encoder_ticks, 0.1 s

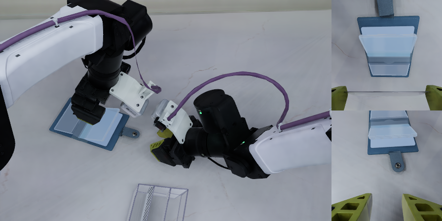R joints 39 97 36 26 -20 -13, 284 1 57, 37 75 -55, 90 -44 0, 32. L joints -34 118 105 -77 -15 79, 353 123 120, 14 23 -96, -92 39 -4, 85. Camera -98 -5 710, 58 -2 -82, -3 -100 0
2491,3156,2455,2348,1817,1899,32,1665,3389,3243,1169,1875,2950,85

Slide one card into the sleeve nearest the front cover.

2491,3156,2455,2348,1817,1899,32,1664,3415,3202,1212,1812,2930,82
